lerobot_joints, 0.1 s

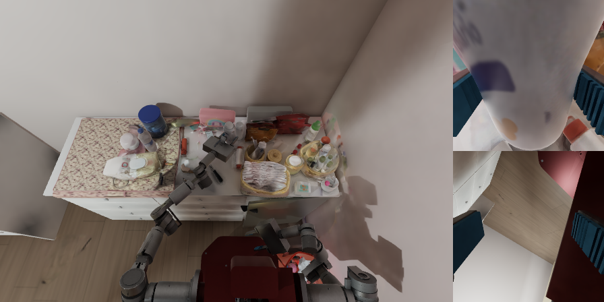R joints 120 -95 52 120 53 -106 -57, 200 -47 -7, -9 68 -72, -77 -51 -38, 74. L joints -140 -92 150 -54 3 20 -47, 727 60 106, 81 -50 -29, -52 -85 1, 65. Camera 76 50 1128, 48 3 -88, 1 -100 -2
{"right_j1.pos": 119.9, "right_j2.pos": -94.5, "right_j3.pos": 51.6, "right_j4.pos": 120.1, "right_j5.pos": 53.2, "right_j6.pos": -105.9, "right_j7.pos": -57.0, "right_grip.pos": 100, "left_j1.pos": -140.3, "left_j2.pos": -91.8, "left_j3.pos": 149.6, "left_j4.pos": -53.9, "left_j5.pos": 2.9, "left_j6.pos": 19.8, "left_j7.pos": -46.8, "left_grip.pos": 87}

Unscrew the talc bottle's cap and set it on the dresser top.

{"right_j1.pos": 119.9, "right_j2.pos": -94.5, "right_j3.pos": 51.6, "right_j4.pos": 120.1, "right_j5.pos": 53.2, "right_j6.pos": -105.9, "right_j7.pos": -57.0, "right_grip.pos": 100, "left_j1.pos": -152.9, "left_j2.pos": -78.3, "left_j3.pos": 165.5, "left_j4.pos": -67.2, "left_j5.pos": -27.6, "left_j6.pos": 26.6, "left_j7.pos": -38.1, "left_grip.pos": 33}
